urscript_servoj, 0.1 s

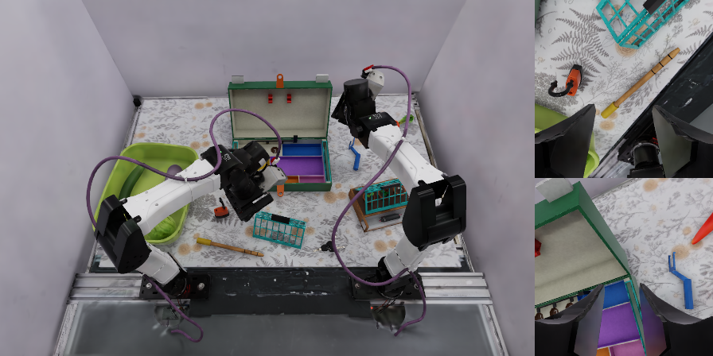R joints 17 94 80 -19 20 32, 465 -200 237, 86 -10 -50, -27 -92 -28, 34. L joints -47 85 74 -66 5 13, 181 101 156, 10 -22 -97, -87 -49 2, 60. Camera -209 11 972, 51 3 -86, 1 -100 -3
servoj([0.3013, 1.6329, 1.3909, -0.3262, 0.3506, 0.5651]) # right
rq_move(162) # right
servoj([-0.8187, 1.4857, 1.2917, -1.1446, 0.0865, 0.2274]) # left
rq_move(93) # left

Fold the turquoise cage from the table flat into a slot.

servoj([0.2640, 1.4924, 1.2836, -0.4288, 0.3406, 0.7448]) # right
servoj([-0.8460, 1.5539, 1.3574, -1.1233, 0.1366, 0.3960]) # left
rq_move(92) # left
